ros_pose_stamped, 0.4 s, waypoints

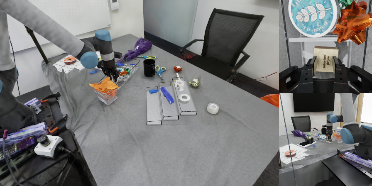R 535 10 48, -1 0 -100, 45 -89 0, 30. Camera 264 -727 611, 40 62 -67, 81 -58 -6
pose: {position: {x: 0.5352, y: 0.0103, z: 0.0482}, orientation: {x: -0.972, y: -0.234, z: 0.002, w: 0.001}}
gripper: {position: 0.0301}

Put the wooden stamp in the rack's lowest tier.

pose: {position: {x: 0.5331, y: 0.0069, z: 0.0512}, orientation: {x: -0.972, y: -0.234, z: 0.001, w: 0.000}}
gripper: {position: 0.0560}
